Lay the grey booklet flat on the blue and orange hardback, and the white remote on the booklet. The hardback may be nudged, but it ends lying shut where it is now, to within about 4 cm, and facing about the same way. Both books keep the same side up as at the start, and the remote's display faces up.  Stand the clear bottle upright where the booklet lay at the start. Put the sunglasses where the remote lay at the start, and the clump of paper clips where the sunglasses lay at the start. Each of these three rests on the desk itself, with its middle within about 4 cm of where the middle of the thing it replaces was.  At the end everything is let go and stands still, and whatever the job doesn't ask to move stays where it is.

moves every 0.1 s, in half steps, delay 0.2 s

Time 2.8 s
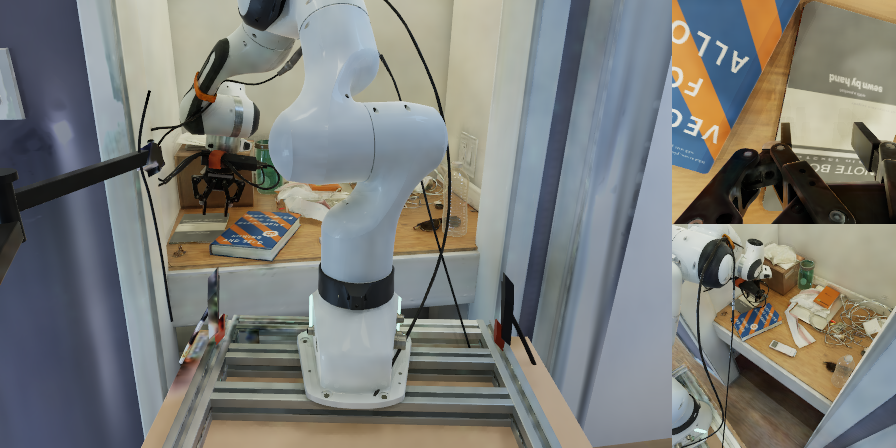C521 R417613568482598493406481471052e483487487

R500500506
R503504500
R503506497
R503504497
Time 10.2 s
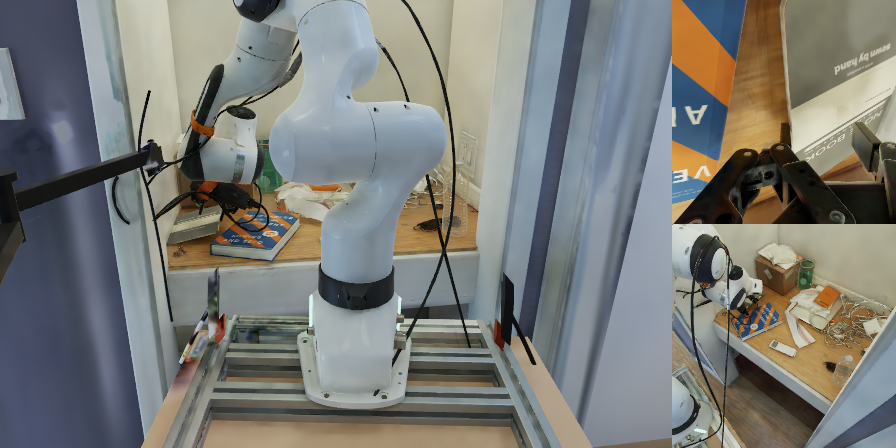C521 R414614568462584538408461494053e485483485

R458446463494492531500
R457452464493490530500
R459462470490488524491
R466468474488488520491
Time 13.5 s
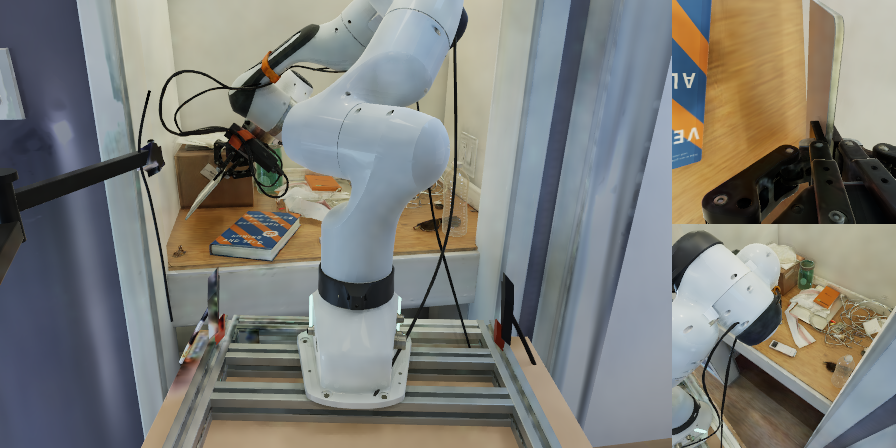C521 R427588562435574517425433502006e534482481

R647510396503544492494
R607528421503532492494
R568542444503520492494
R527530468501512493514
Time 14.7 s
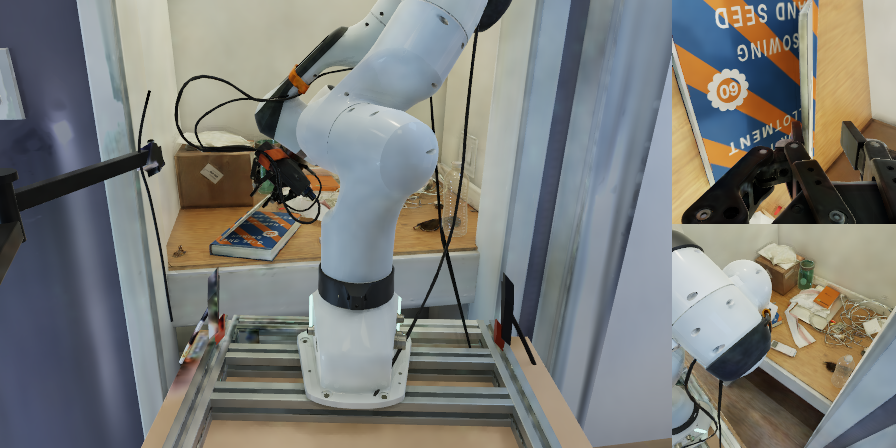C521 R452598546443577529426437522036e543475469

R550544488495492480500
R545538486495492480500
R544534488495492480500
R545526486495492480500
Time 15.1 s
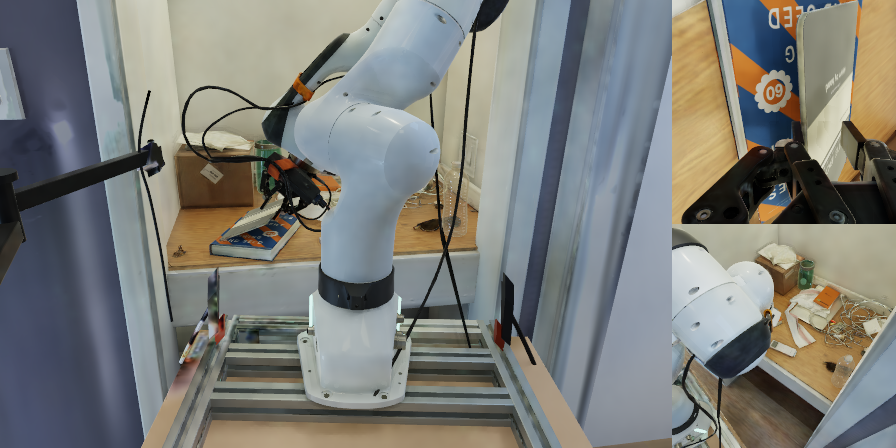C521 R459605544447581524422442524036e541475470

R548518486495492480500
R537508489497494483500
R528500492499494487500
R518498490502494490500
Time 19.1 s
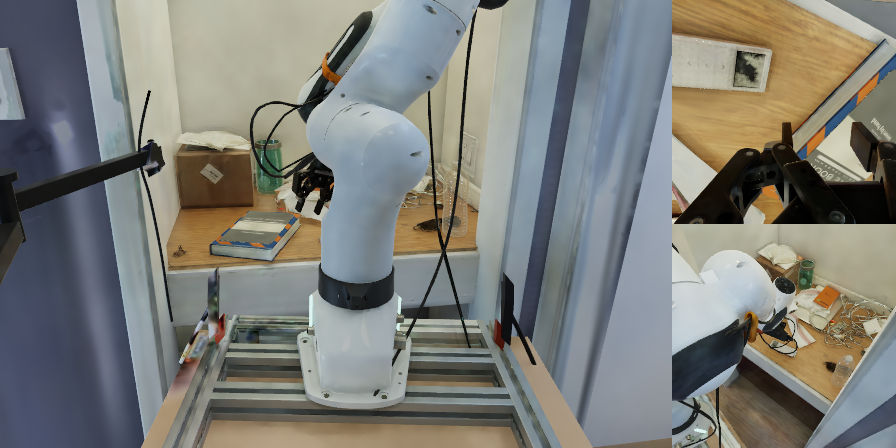C521 R483602541466594499425472440054e543469459

R562512504516408479507
R564512505514408478500
R564512505514408478507
R565510506514410478500
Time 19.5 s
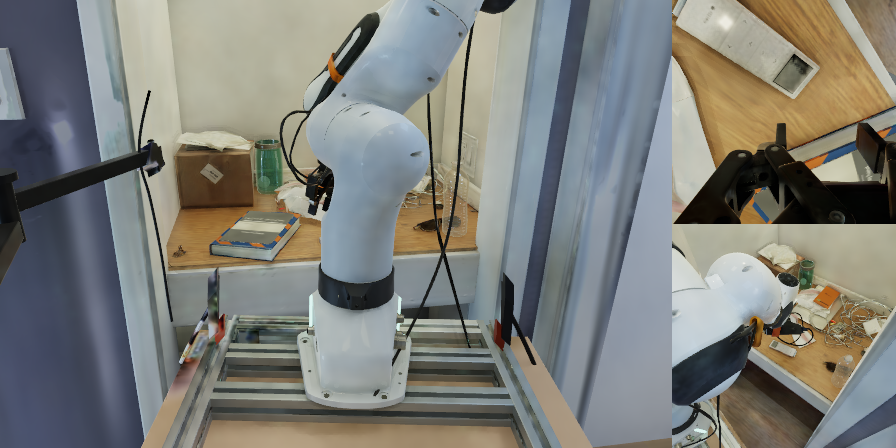C521 R490603541477597495455485412062e545470459

R565510506514410478507
R565510506514408478500
R565510506514412478506e493492493
R566508505514414478500e493490490
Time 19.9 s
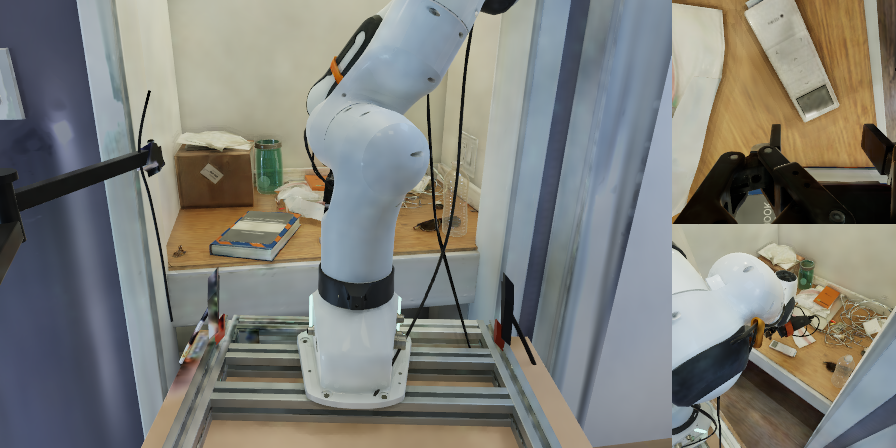C521 R497604542489599496496495400069e545470459

R554506503510440482500
R542504500506462486500
R531502498504480490500
R526502495503486492500
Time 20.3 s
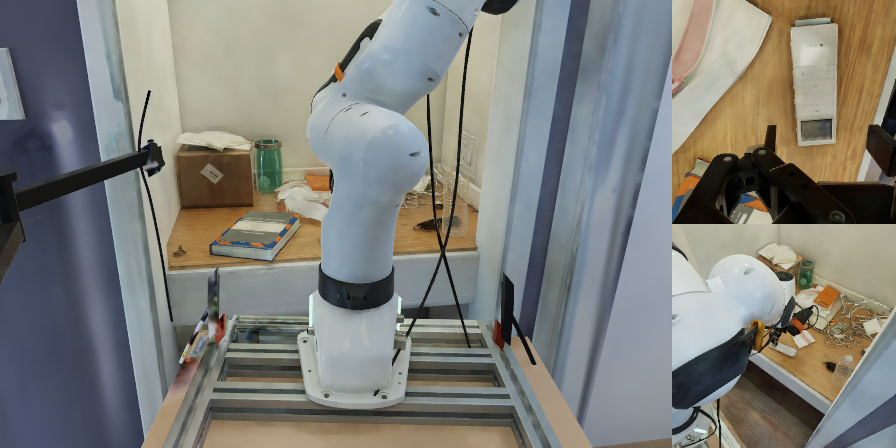C521 R502605544496600499527500404073e545470459

R526502495503490492500
R526502495503492492500
R521502493501494493500
R514500494
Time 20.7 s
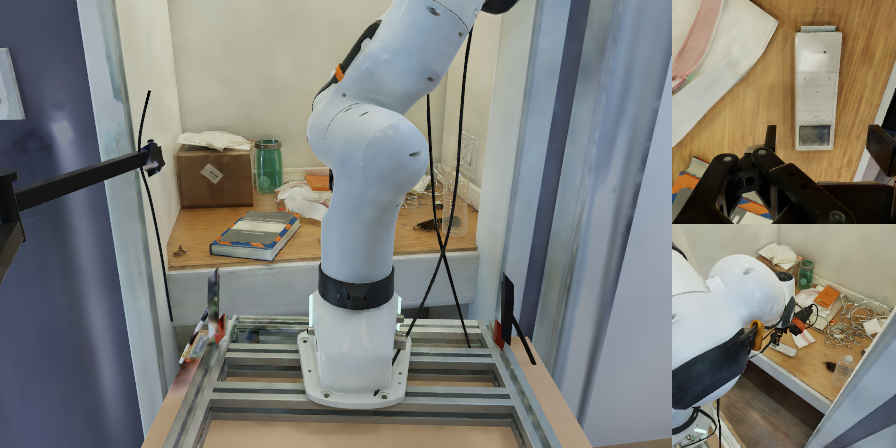C521 R503605544498600499531500405073e545470458

R506500497
hold
hold
R496500501
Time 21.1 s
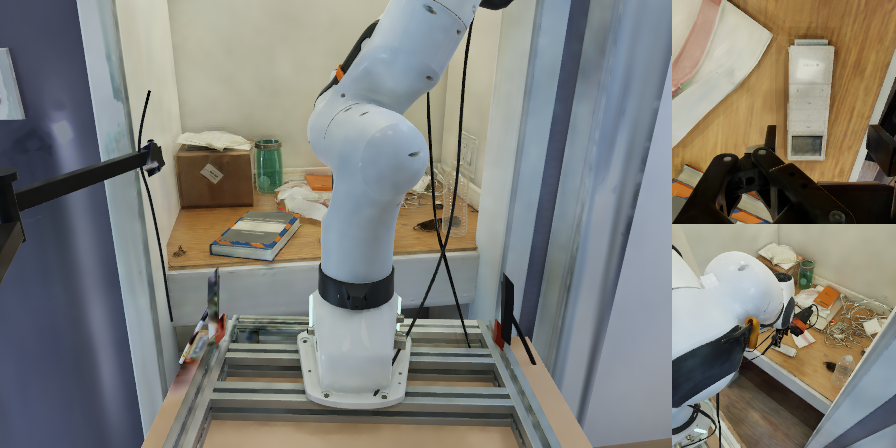C521 R506606543501600500533499406073e544469458

R494500503
R494500503
R494500503
R494500503
R496500501
R496502501
hold
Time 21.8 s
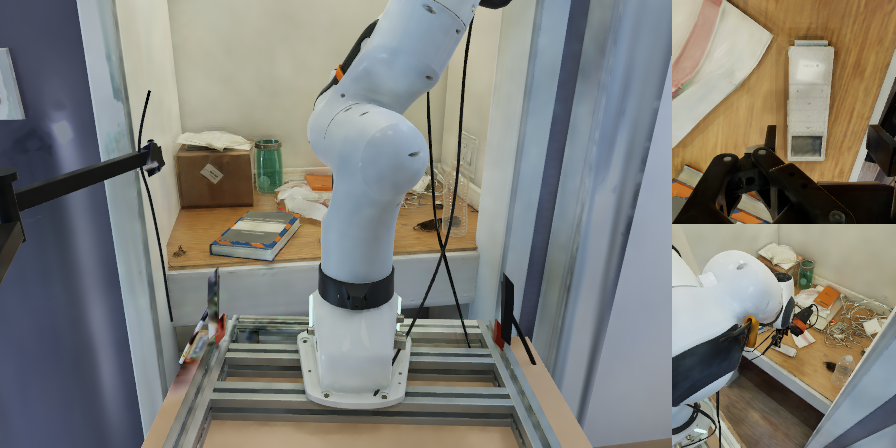C521 R506605543500600500533500406073e544469458

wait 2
R499526504
R501552507
R500574508
R496586510
R493574513
R493560515
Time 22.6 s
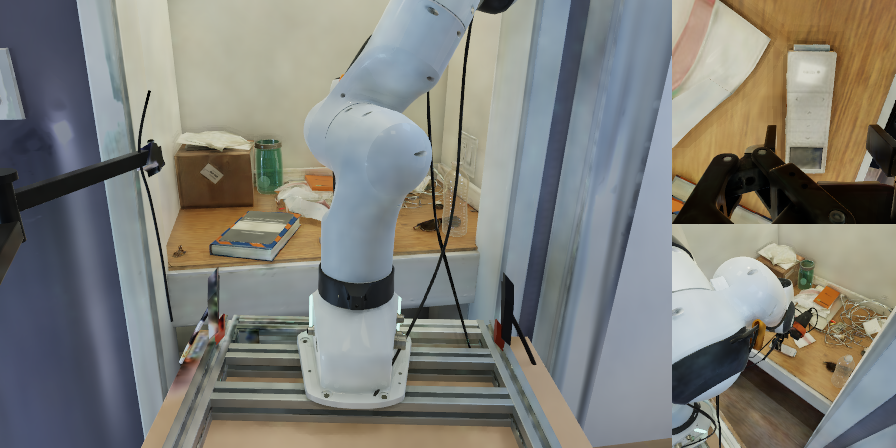C521 R507613542501600500534500406073e545472462

R494544517
R498534518
R500522517
R500514517
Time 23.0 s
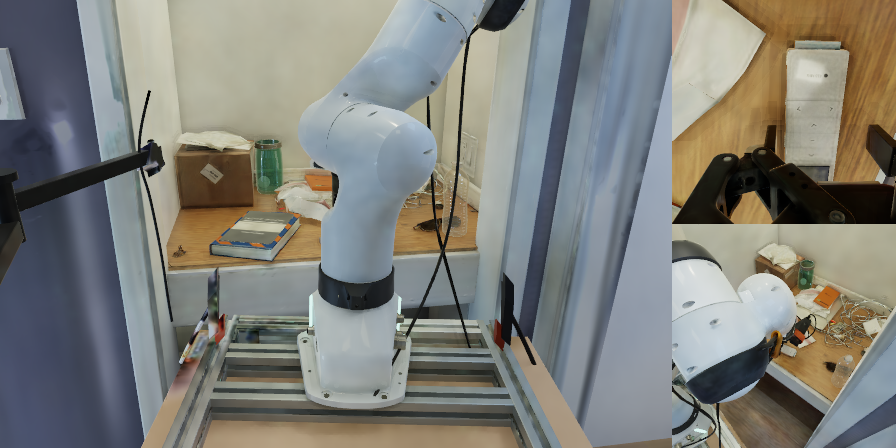C521 R506621542500600499534500406073e548476467

R498508516501504499486
R500506514501504499486
R500504514501502499489
R501504513
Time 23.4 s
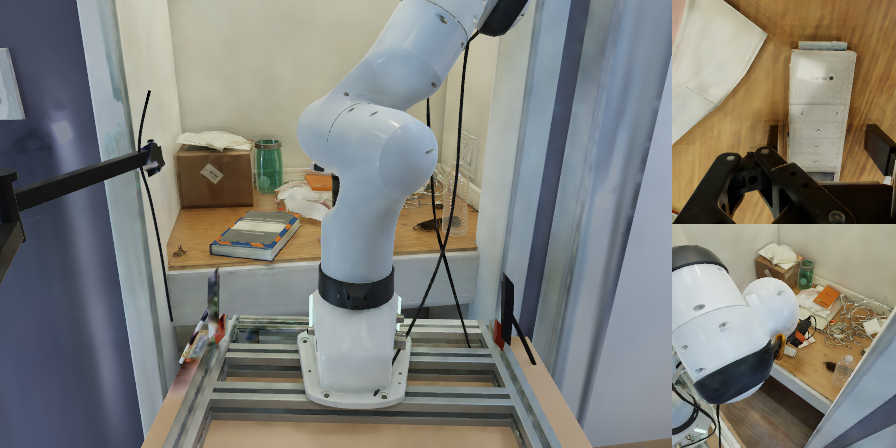C521 R506622542499600500534500406060e548478468

R500504511
R500504508
R500502503
hold
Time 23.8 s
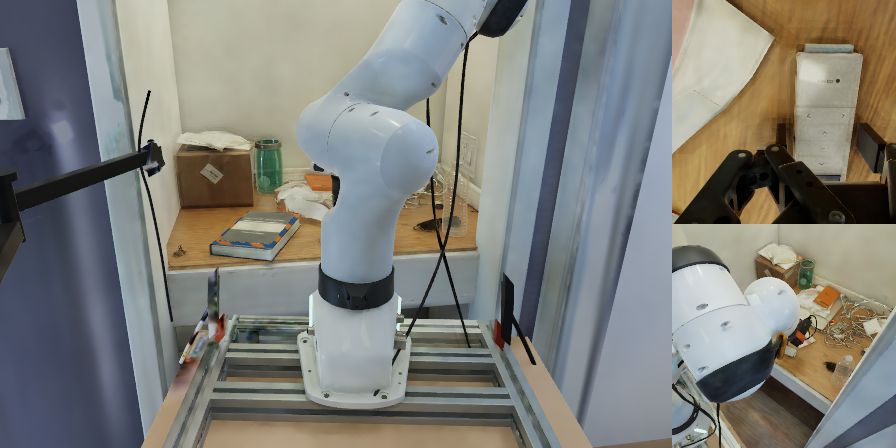C521 R506622544500600500533500406059e548478469

hold
hold
hold
R503500497499500499460
R503500497499500499460
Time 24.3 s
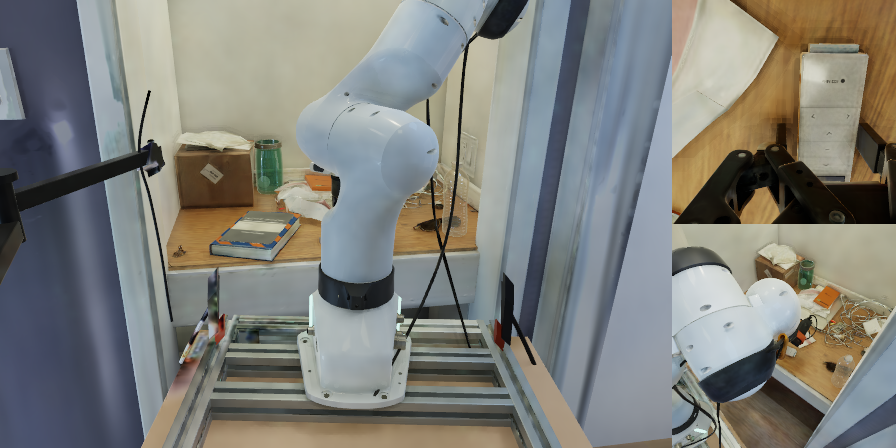C521 R505623544499600500533501406059e548479469

R503500497499500499460
R503500497499500499460
R503500497499500499460
R503500497499500499460
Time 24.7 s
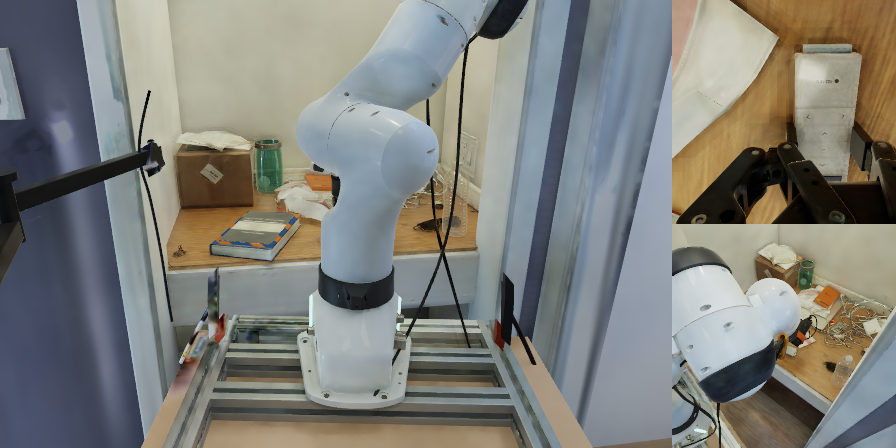C521 R505623544499600500533501406044e548479469

R503500497499500499460
hold
hold
hold
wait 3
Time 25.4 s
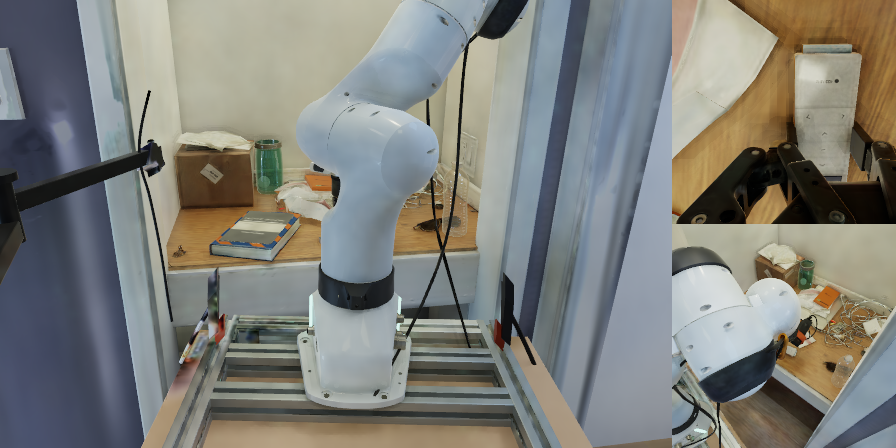C521 R506623544500600500533500406044e548479469

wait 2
R501470493
R500442489
R493412490501508501490
R486392491501516501490
R476412490501530499490
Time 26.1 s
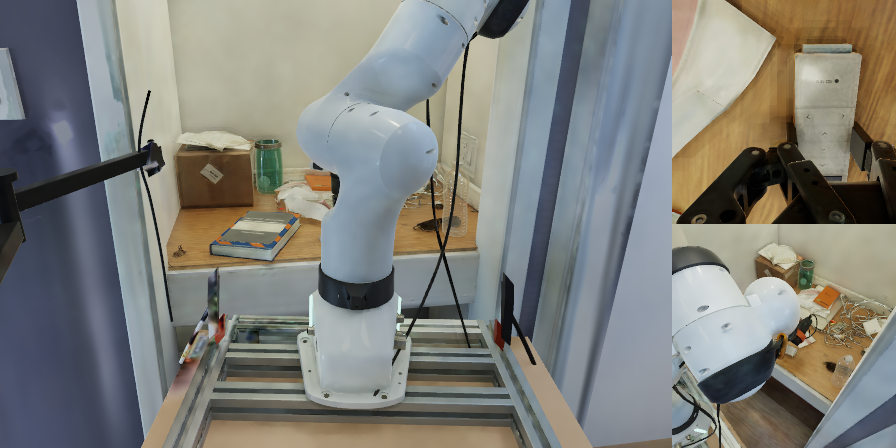C521 R505619544500600499531499405044e548477467

R465440490501540499490
R448468490501558499490
R432484494501572499490e424466508
R422490501503580500490e421472516
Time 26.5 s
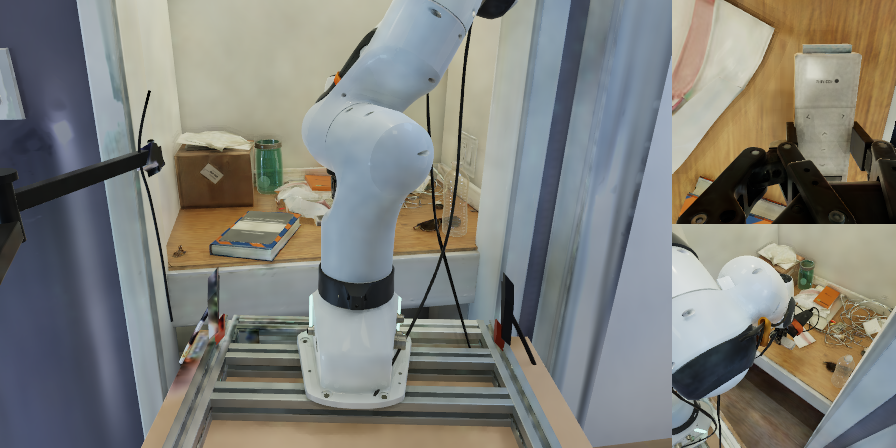C521 R501608544500600499513499401044e543471463

R419490509504584499490
R421488519506586500490
R423486525508586500490
R423486527508588500490
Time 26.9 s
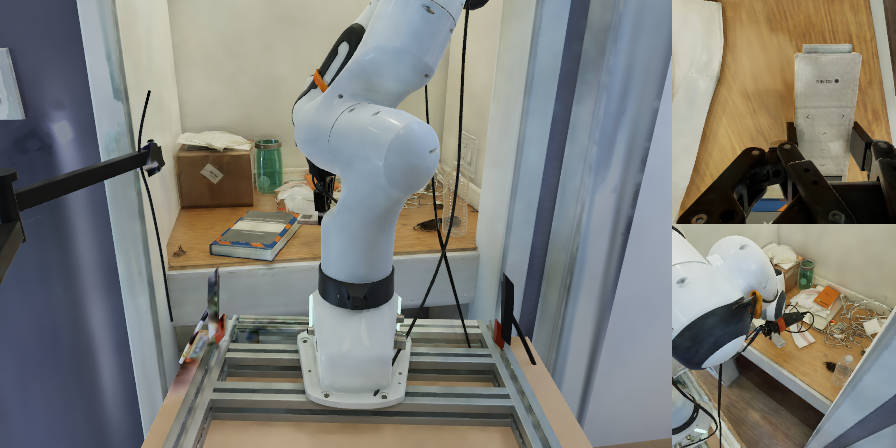C521 R489609542501600496473497404044e535469466

R423486527508588503490
R421486527508588503490
R421486527508588503490
R421488527508588503490
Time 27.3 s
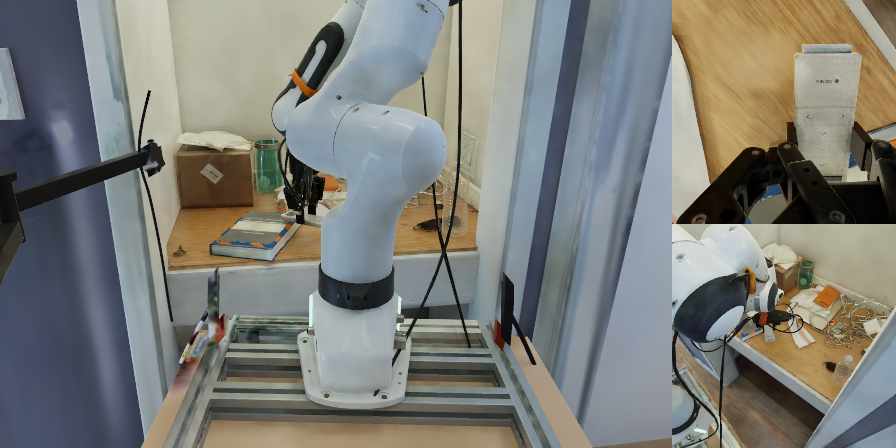C521 R478609544502600497435499424044e526468470

R419488526508588503490
R419488526506588503490e435496511
R418488525506588503490
R418488525506588503490
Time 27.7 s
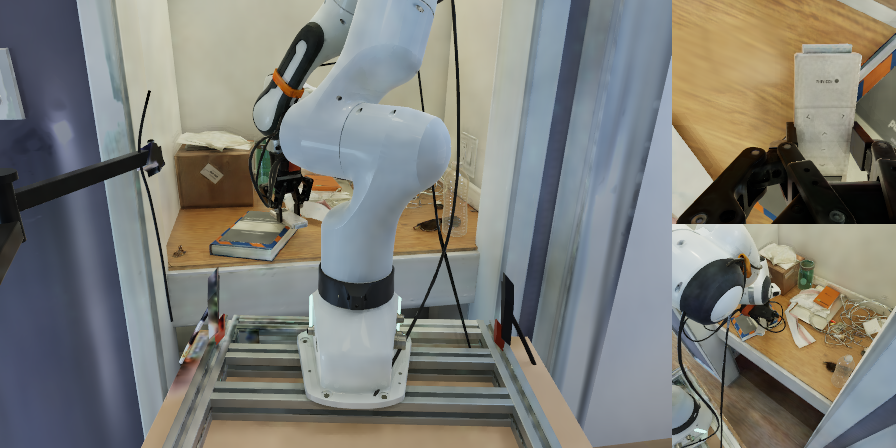C521 R467609545502600498409501458044e519469473

R419486523506588503490
R428502523506580503490
R436518523503572503490
R457528519501548504490
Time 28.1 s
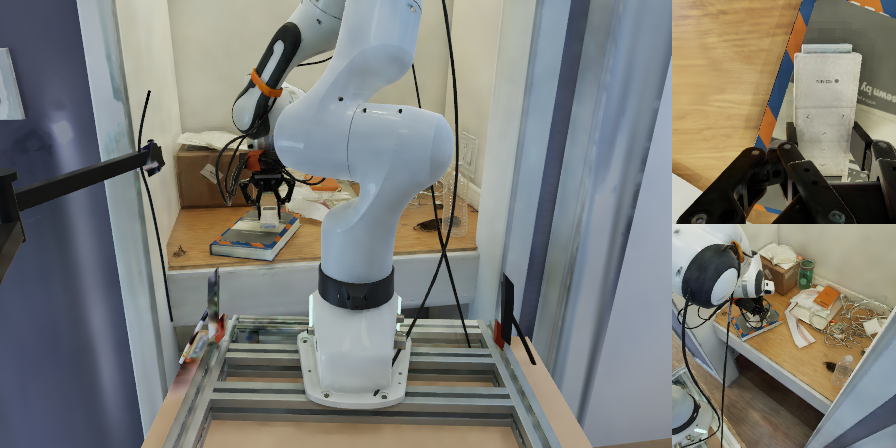C521 R455608547502600499400502500044e511470476

R470536515500528506490
R484536513500514506490
R491532511501508507490
R491522514503506506490
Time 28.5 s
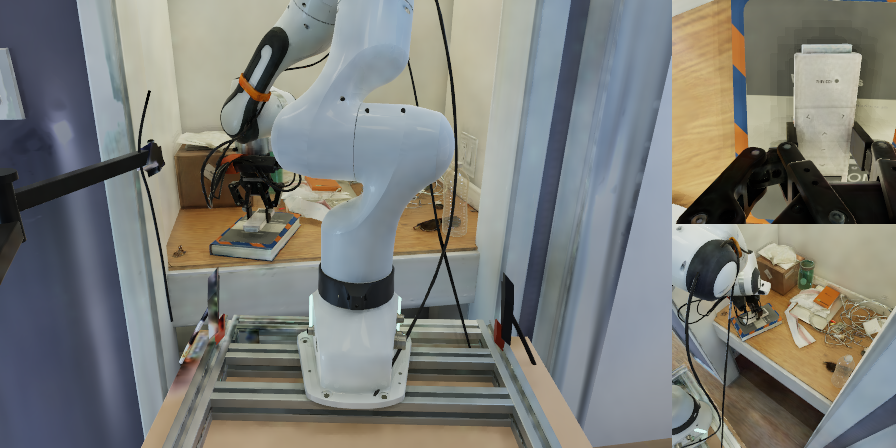C521 R451612547503600499402503518044e507472478

R490512515506504506490
R490504515506502506514
R490502515504500504513
R490502515504500504522
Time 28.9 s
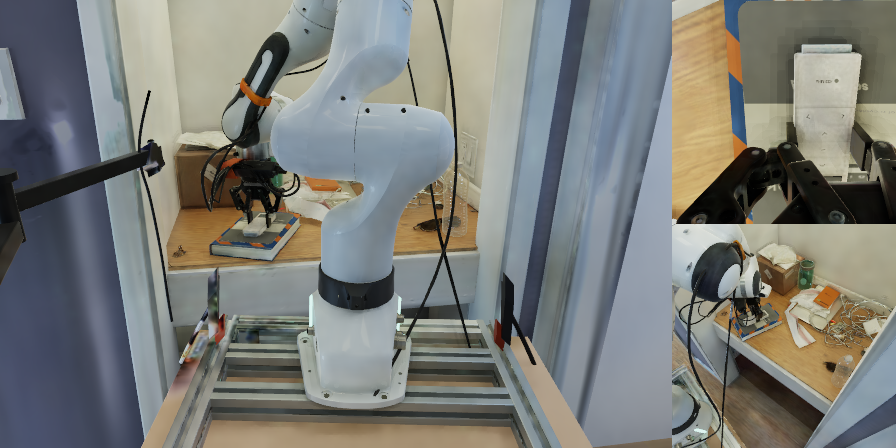C521 R451614547502600498402503521044e507473479

R490504515504500504517
R491504514504500504508
R493504513504500504500
R491504511504500504500
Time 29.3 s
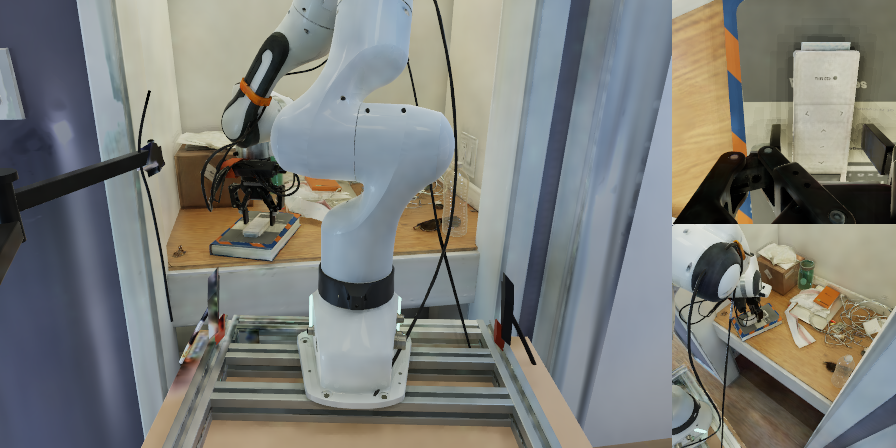C521 R451614547502600498402503521067e507473479

R491504511504500504500
R493504507
R496504504
hold
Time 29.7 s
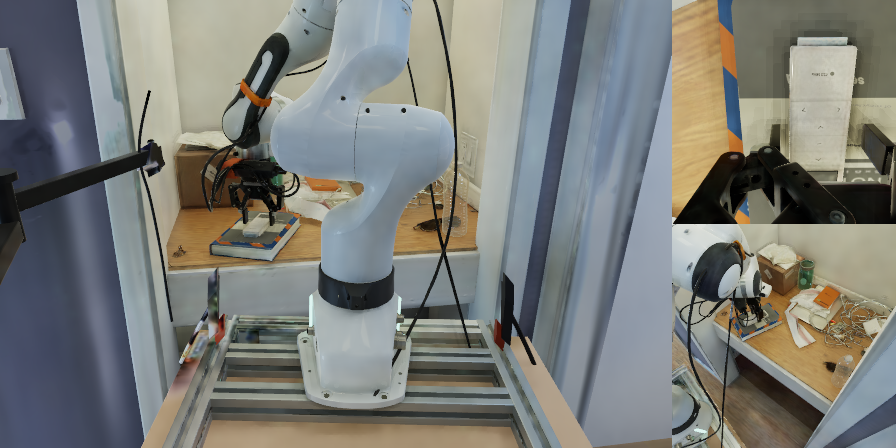C521 R450614549501600500402501521067e507473480

hold
hold
hold
hold
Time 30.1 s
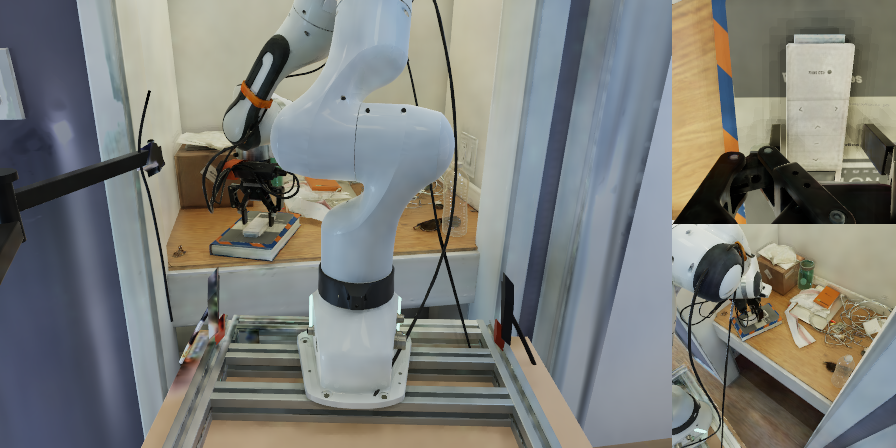C521 R450614549500600500402500521066e507473479

hold
R503468500
R506440500
R531404500
R559376495
R606370491497508497500
R639376485500518494500
R656402476502532490500
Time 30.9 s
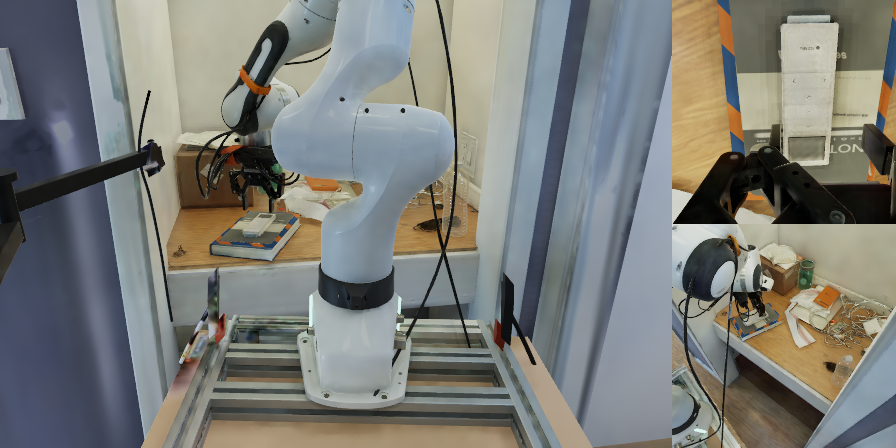C521 R453601554498600503403498523067e508468473

R657426469503542489500
R659440465506554489492
R666446466507566487492
R673446471510572487492
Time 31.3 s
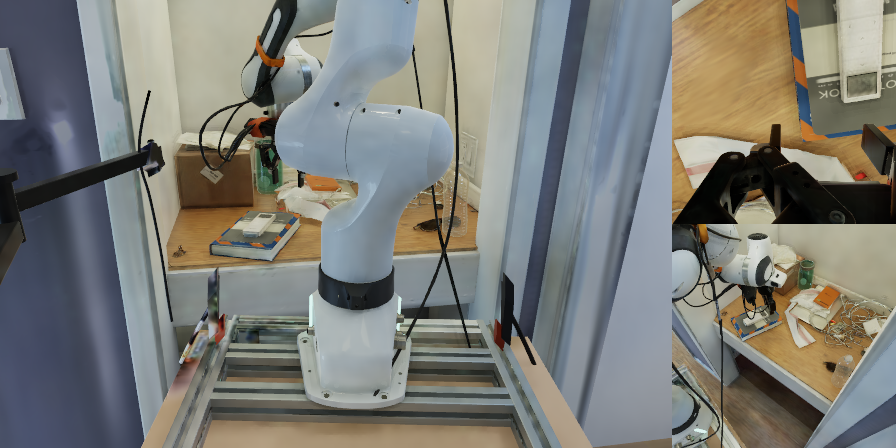C521 R474588556502600507409499541064e510460460

R674444475513576487500
R673444476513578487500
R671444478511578486500
R670446479509578483500
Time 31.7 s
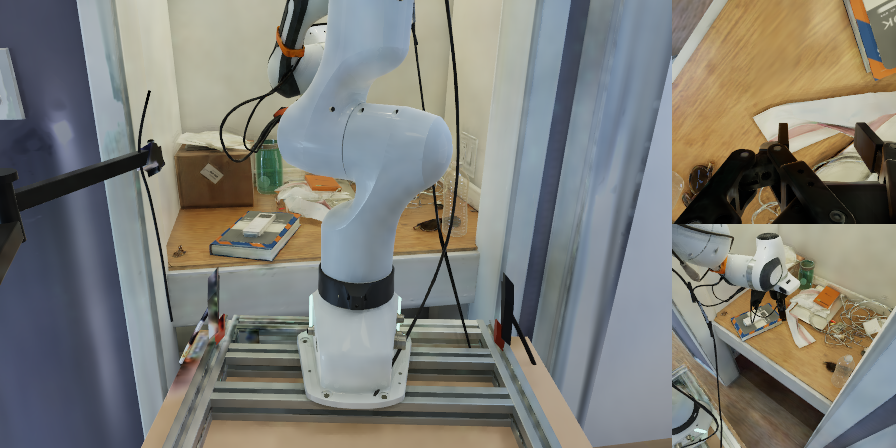C521 R500580557512599511430500571056e509456450

R673448479503576480500
R671448481500576480500
R670446488500576480500
R670446493500576480500
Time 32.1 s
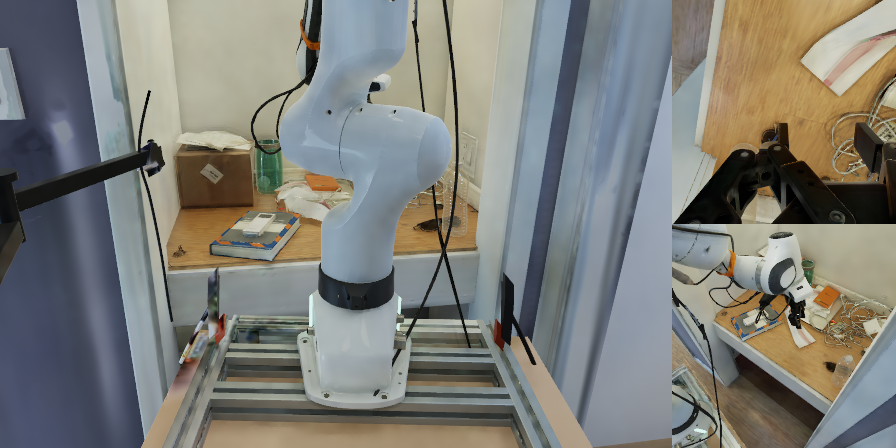C521 R525573557524597510462499593056e509455445

R668448498499574482500
R667460502499560487500
R665470506497546491500
R646484506494528497500
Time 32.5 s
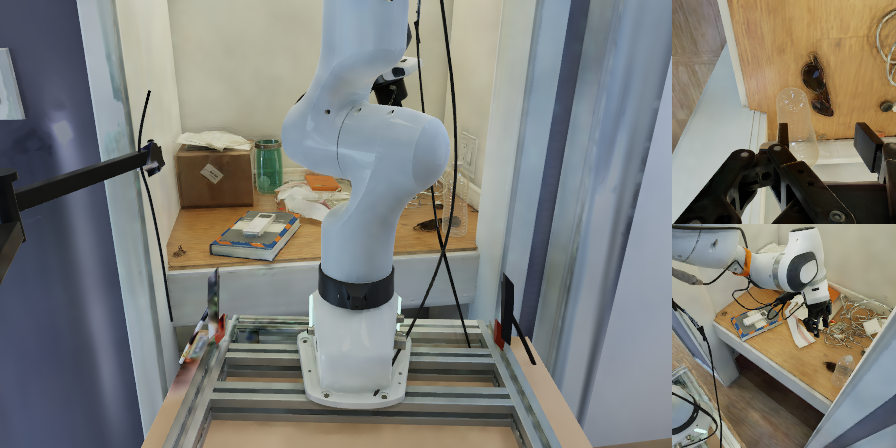C521 R550563557536593503498498600056e513455446

R624492504493516501500
R575500502491508503500
R537504498491502503500
R510504496491498503500
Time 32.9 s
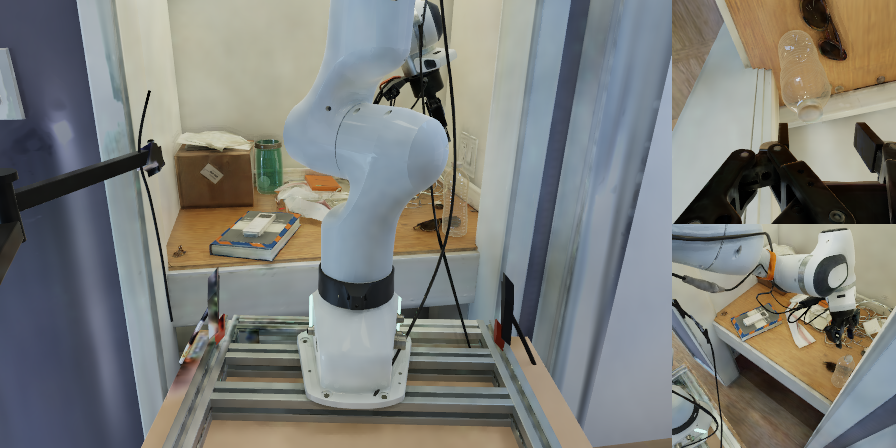C521 R571560559538592499511496599056e519457450

R500502492491498503500
R497500489491498503500
R497502489491498503500
R497502491493496501500
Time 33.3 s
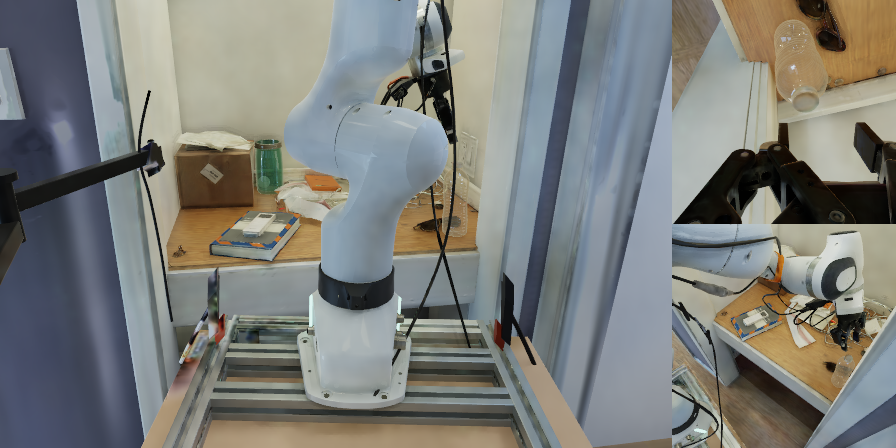C521 R572561559538592499512497599056e521458451

R497502494494498503500
R500502497
hold
hold
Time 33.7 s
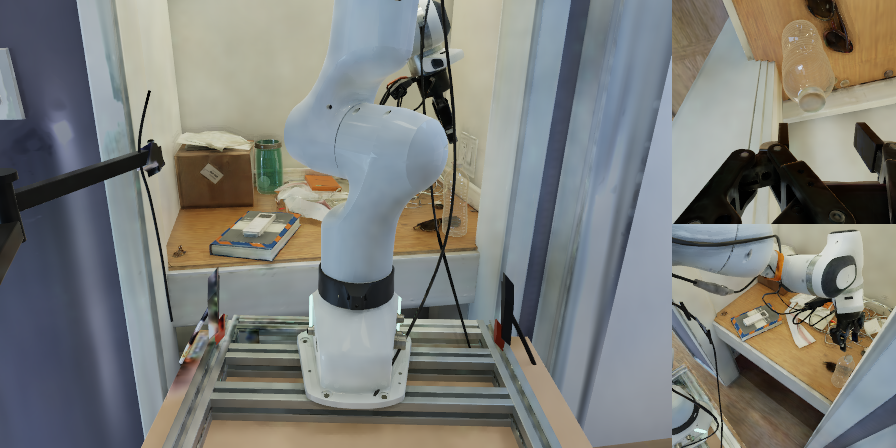C521 R572561558538592496510500599056e521458452

hold
hold
R496500499
R496500499
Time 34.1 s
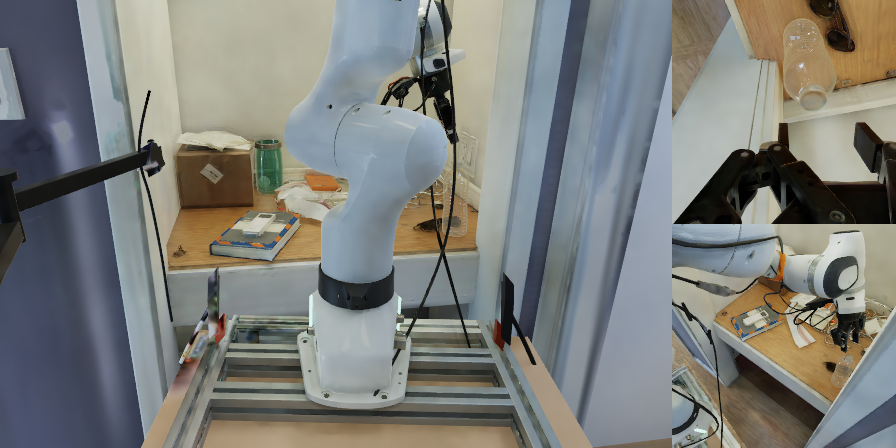C521 R572561558537593496510501599056e521458452

hold
hold
hold
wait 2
R506522500
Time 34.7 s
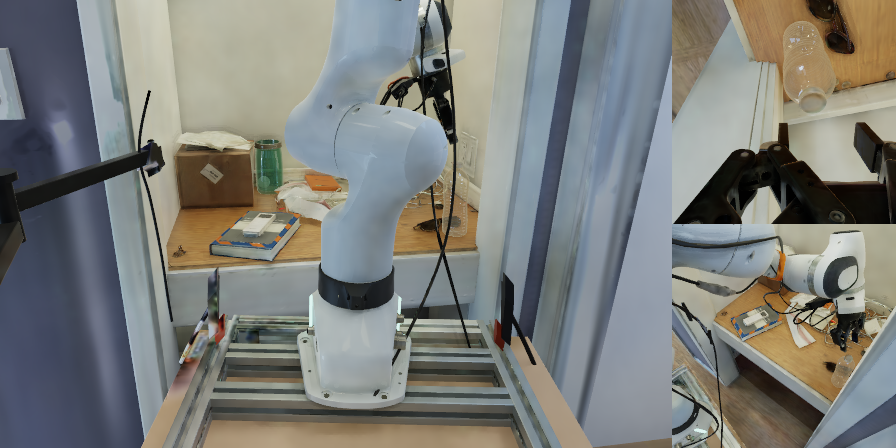C521 R572561558537593496511501599056e522458453

R510546502
R517566500
R524580502
R527572505
R527558505506500494500
R523542506506500494500
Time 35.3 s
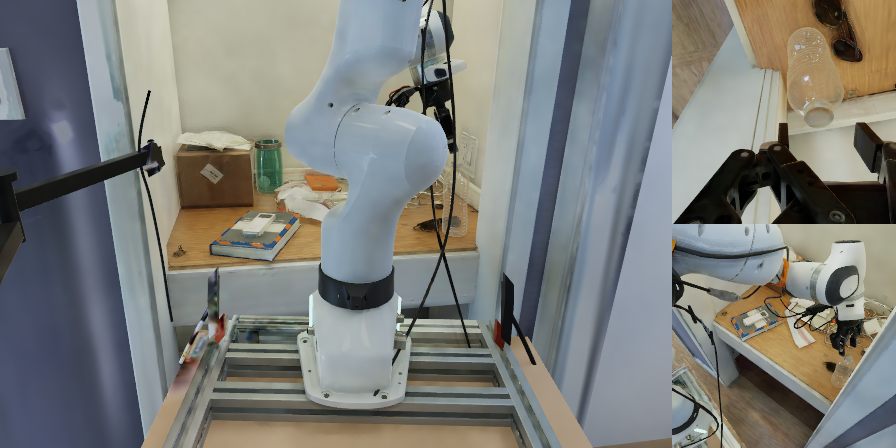C521 R573570557535594493510503599056e524460455

R517532506507500493500
R514520506507500493500
R510514504507500493500
R510510504507500493484
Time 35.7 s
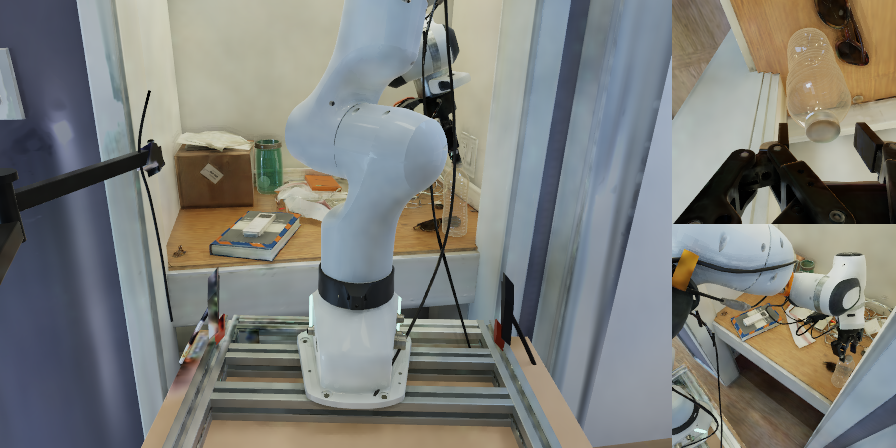C521 R575574557535594493511503599056e527461457

R508510503506500494484
R508510503506500494487
R508510503506500494500
R507508501506500494500
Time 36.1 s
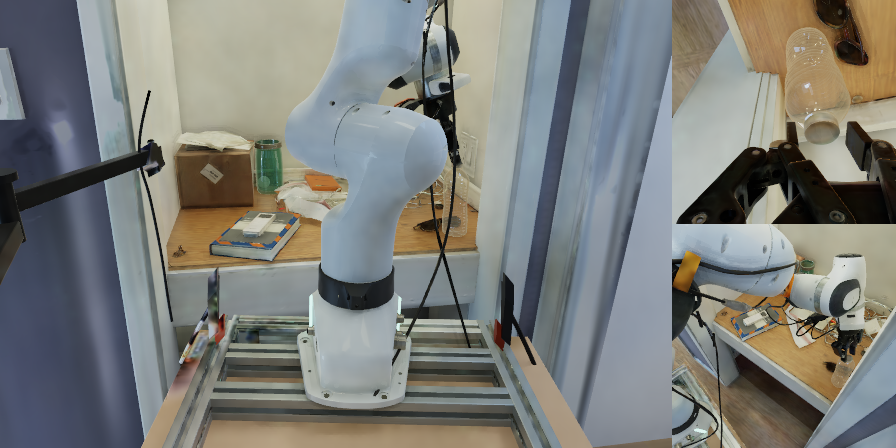C521 R576575558535594494511502599039e527461457

R503506500
hold
hold
R499496501
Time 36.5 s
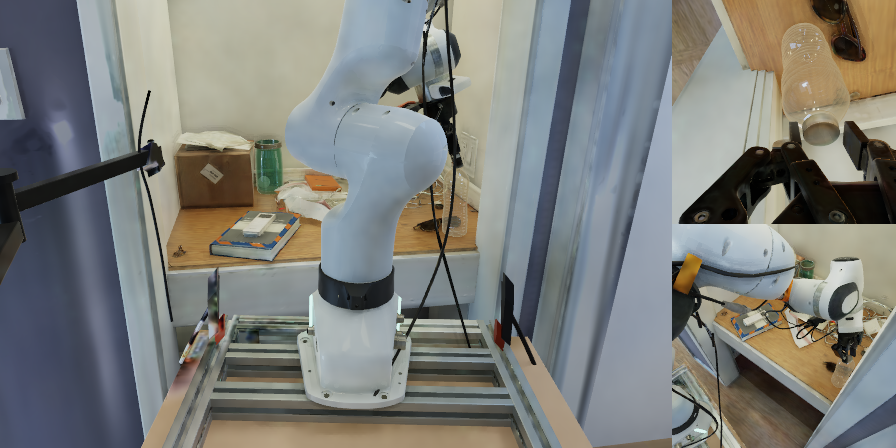C521 R577576558537593496511500599040e527461457

R499494501
R499494501
R500494500499500499460
R500494500499500499460
R500496500499500499463
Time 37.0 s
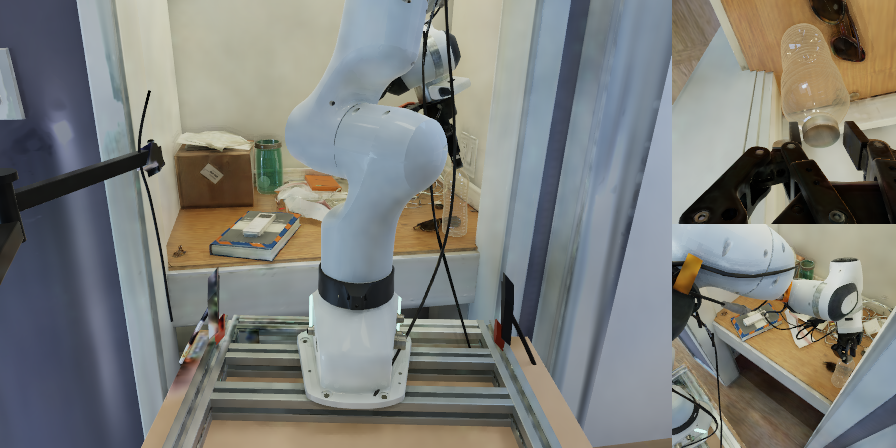C521 R576576558537593497511500599037e527461457

R501496499499500499469
R500500497497500500471
R500500497499500501471
R500500497499500501471
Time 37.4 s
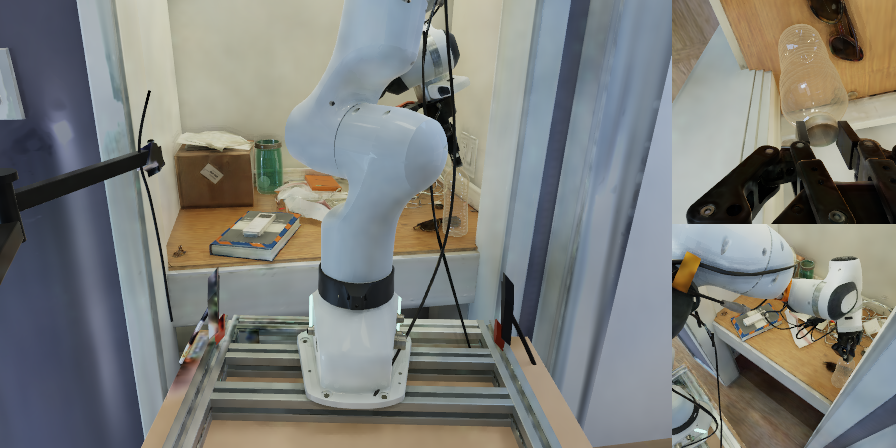C521 R577576558537593496510500599028e526461457

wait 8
R497470494
R494442491
R490404493
R486378497500496500490
R449390502500480500490
R414412506500466500490
